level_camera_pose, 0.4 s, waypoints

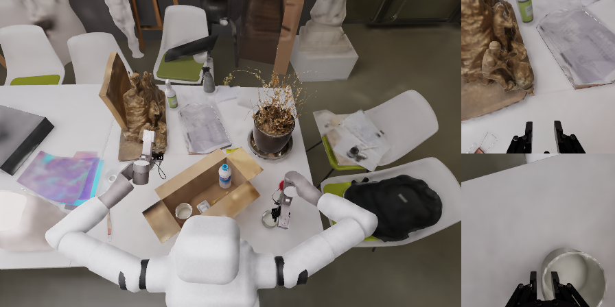R 252 1260 373, -8 94 -33, -97 0 26, 19. L -344 1072 649, 2 66 75, 99 8 -10, 29. Camera 1305, 1 86 52, 100 -1 0
R563815343492594467403500526019 L414768412502566575599508490029

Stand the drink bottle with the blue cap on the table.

R564798347491594468403500526022 L445764403511560579599504483044
